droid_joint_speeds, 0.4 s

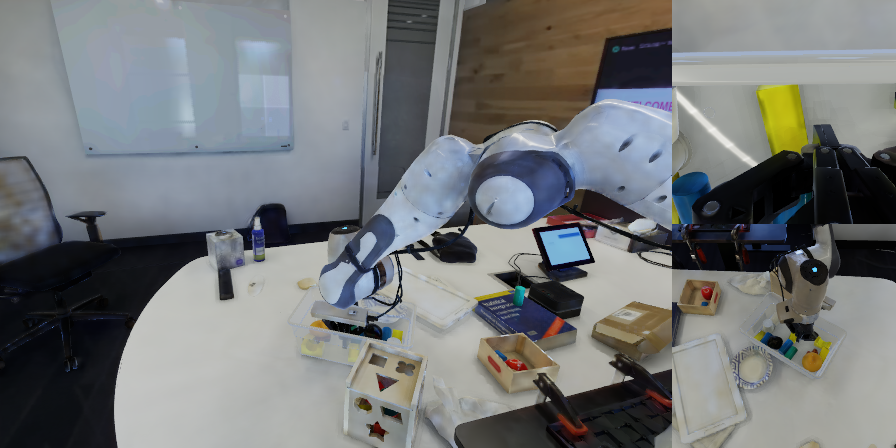R joints 44 67 -16 -83 19 147 55, 588 340 29, 2 -5 -100, 58 82 -3, 0. Camera -149 614 669, 89 -29 -34, -30 -95 2

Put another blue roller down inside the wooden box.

[-0.01, -0.12, 0.02, -0.25, 0.02, 0.14, -0.07, 0.55]
